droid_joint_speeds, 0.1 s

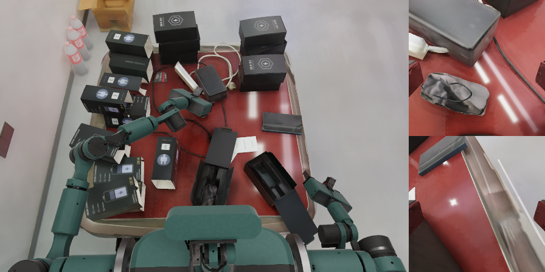R joints 78 -101 78 132 -15 -63 -147, 332 -402 86, 80 3 -60, -30 -84 -45, 86. L joints -10 98 41 -49 -106 18 -28, 679 11 118, 56 -45 -69, -58 -82 7, 86. Camera -38 11 1183, 46 0 -89, -2 -100 -1

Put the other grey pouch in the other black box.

[0.00, 0.00, 0.00, 0.00, 0.00, 0.00, 0.00, 0.00, 0.14, -0.04, 0.02, 0.16, 0.08, -0.08, 0.10, 0.00]
